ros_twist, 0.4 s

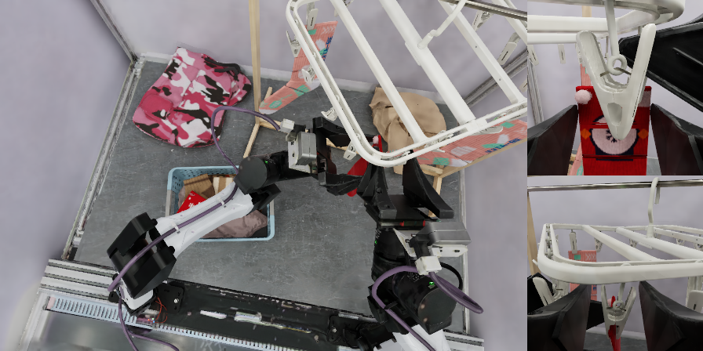R 332 -173 448, 84 15 52, 17 -99 1, 46. L 349 -158 391, 14 -84 53, -99 -17 0, 67. Camera 149 0 858, 28 5 -96, 17 -99 0

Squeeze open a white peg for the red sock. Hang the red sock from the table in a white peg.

right_twist: {linear: {x: 0.001, y: 0.000, z: 0.002}, angular: {x: 0.00, y: 0.00, z: -0.01}}
right_gripper: {position: 0.046}
left_twist: {linear: {x: -0.002, y: 0.001, z: 0.002}, angular: {x: 0.00, y: -0.01, z: -0.01}}
left_gripper: {position: 0.055}
